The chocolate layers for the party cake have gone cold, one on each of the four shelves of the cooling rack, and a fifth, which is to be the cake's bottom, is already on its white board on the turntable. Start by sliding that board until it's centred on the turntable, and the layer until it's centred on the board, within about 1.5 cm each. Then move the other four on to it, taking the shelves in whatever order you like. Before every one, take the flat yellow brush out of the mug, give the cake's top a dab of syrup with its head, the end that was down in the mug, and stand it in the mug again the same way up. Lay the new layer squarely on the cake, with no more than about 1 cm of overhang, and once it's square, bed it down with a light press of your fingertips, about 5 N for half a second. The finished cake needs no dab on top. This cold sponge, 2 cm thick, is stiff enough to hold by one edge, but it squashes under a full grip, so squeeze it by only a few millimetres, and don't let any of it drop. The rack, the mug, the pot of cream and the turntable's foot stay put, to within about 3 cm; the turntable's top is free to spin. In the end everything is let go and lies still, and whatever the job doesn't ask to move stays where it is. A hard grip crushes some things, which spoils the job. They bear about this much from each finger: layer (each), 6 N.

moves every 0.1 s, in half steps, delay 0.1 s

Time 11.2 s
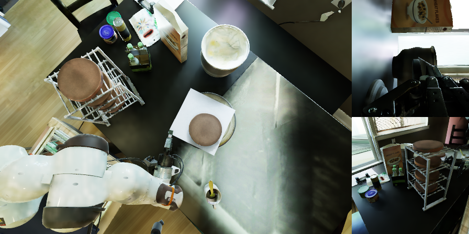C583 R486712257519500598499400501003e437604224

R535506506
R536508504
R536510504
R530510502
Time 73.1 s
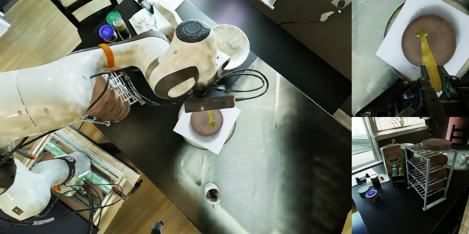C583 R526660278522595477403520490020e403574246

R476488417497492512490
R476494408498492513490
R474492421499492511490
R476490417499492511490
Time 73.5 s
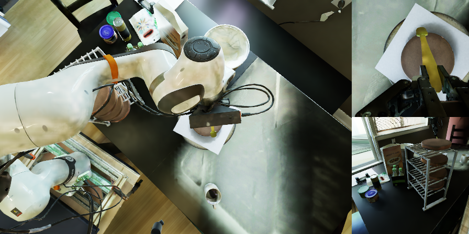C583 R527660266519595475402517489020e404572242

R479488416500490509490
R482490409500490509490
R481490426501492507490
R482490422501492507490
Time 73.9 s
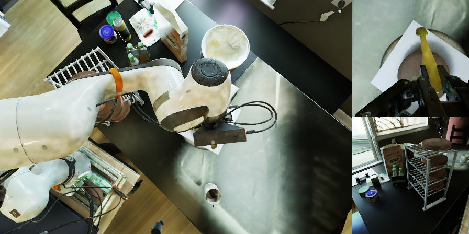C583 R528661254516595473402513486020e405571238

R483492421501490507490
R485492412502490510490
R484492428503490508490
R483492425503490508490
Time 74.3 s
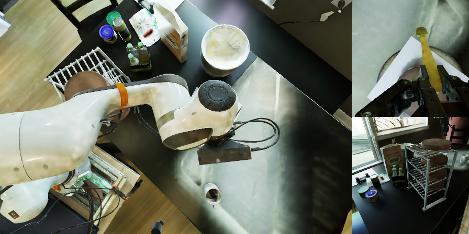C583 R529661241514595472402510484020e405570235

R483492425503490508490
R485492417503490508490
R483492434504492506490
R485492430504492506490
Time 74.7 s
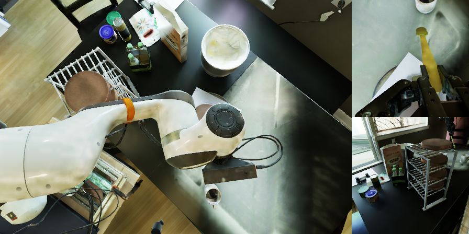C583 R531661229512595471402507481020e407570232

R486492429504492506490
R488492420504490506490
R487492436504492506490
R487496431504492506490
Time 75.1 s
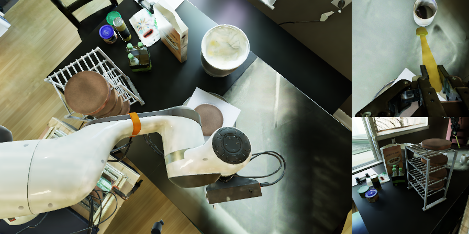C583 R532661217511595470402504479020e408570229

R490498430505492507490
R491500422505490507490
R492500438505492507490
R496520445505492504490
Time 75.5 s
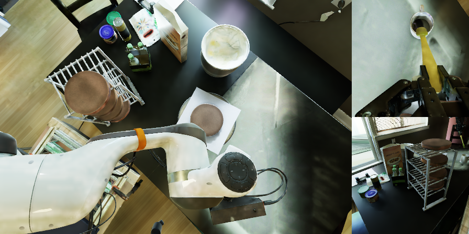C583 R532661204509595469403501477020e409570226

R498540450505492504490
R499548457505494504490
R498568468505494504490
R496580480505496504490
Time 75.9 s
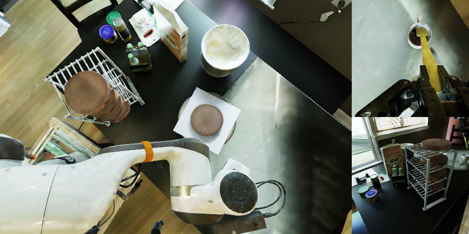C583 R533667196508595469403500475020e412572224

R494564495505496503490
R494570504507496504490
R494574508508496502490
R493554510508498502490
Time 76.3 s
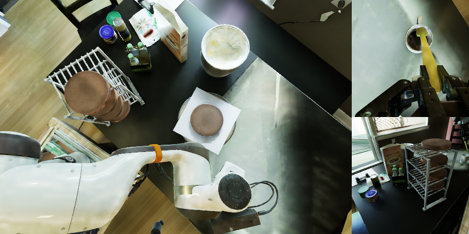C583 R533678194507595468403499474020e416576225

R492562507506498501490
R495564506507498499490
R494550508509498500490
R494550504509498500490
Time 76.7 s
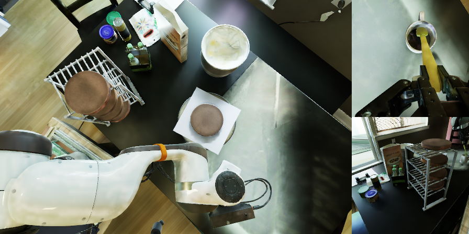C583 R533688193507595468404499474020e419579226

R496544500506500501490
R496540498506498501490
R496530500506498501490
R497524501507498499490
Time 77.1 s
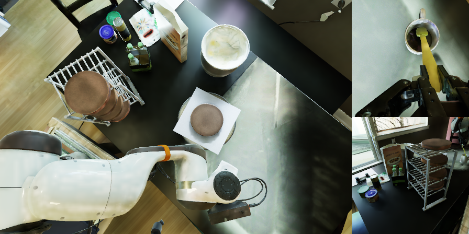C583 R533695191507595468403498474020e422582226

R496518503507498499490
R496516503509498500490
R496514505508498502490
R496514503506498501490
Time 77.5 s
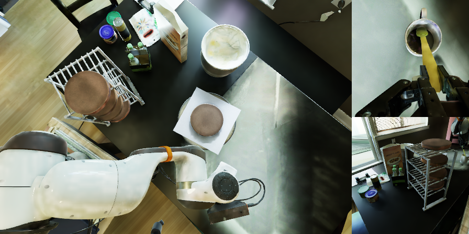C583 R534699190507595469403499474020e424583225

R498514504506498501490
R499514502506498501490
R499510502506498501490
R500504504
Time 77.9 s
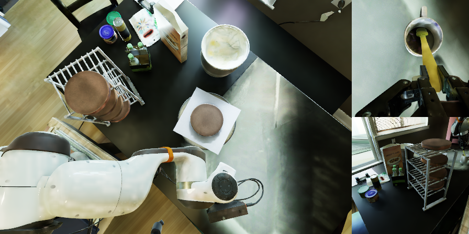C583 R534702190507595469403499474020e425584225

R500498504
R499494506
R499494506
R499494506
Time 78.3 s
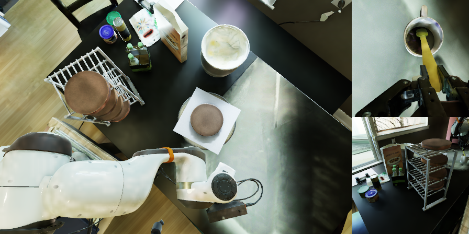C583 R534702189507595470403499474020e425585225

R499492506
R500492504
R498494504
R496494503
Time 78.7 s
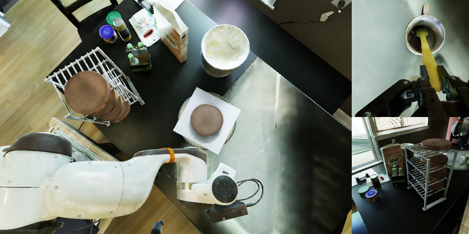C583 R534702190507596471404499473020e425585225

R495496502
R495496502
R495496502
R495496502
R495496502
R493498501
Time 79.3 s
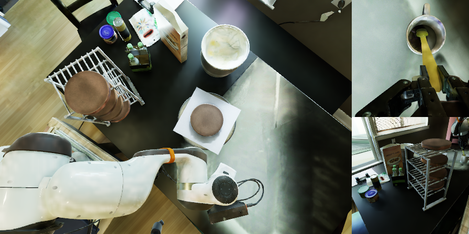C583 R534701190508596472404500473020e425585225

R493500501
R493500501
R493502501
R494500499
R496500500
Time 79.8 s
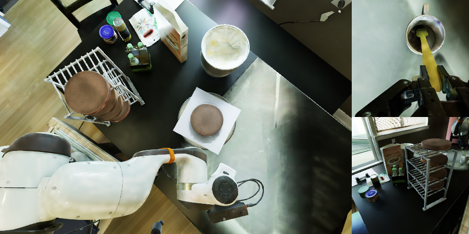C583 R534701190507596472404499473020e425584225

hold
hold
hold
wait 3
R501500498498500499529
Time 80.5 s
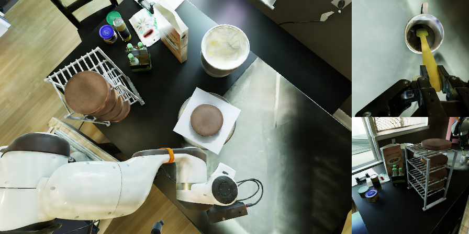C583 R533701190507596472404499473020e425584225

R501500498498500499530
R501500498498500499530
R501500498498500499521
R501500498498500499512
